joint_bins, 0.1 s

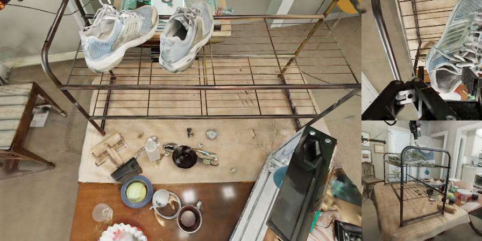R joints -8 -33 -10 -141 -9 125 -7, 419 -157 481, 24 -11 -96, 14 99 -8, 56. Camera 908 65 739, -45 0 -89, 0 100 0

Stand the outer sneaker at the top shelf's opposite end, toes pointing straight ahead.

127 138 130 138 131 122 141 123
